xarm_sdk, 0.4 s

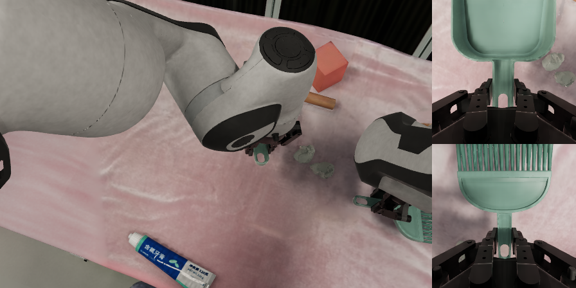R 457 -203 100, -5 12 -99, -98 -22 2, 19. L 467 41 133, 11 5 -99, 46 -89 1, 28. Camera 87 -14 840, 44 17 -88, 36 -93 0
right.set_servo_cartesian([456.5, -202.8, 100.5, 178.7, 7.5, -77.5])
right.set_gripper_position(189)
left.set_servo_cartesian([467.0, 41.1, 132.9, 179.4, -6.9, 27.4])
left.set_gripper_position(278)

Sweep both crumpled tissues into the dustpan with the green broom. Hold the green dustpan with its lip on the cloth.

right.set_servo_cartesian([491.2, -192.6, 165.8, 180.0, 33.0, -78.6])
right.set_gripper_position(0)
left.set_servo_cartesian([480.2, 79.3, 137.7, 180.4, -5.6, -8.3])
left.set_gripper_position(0)
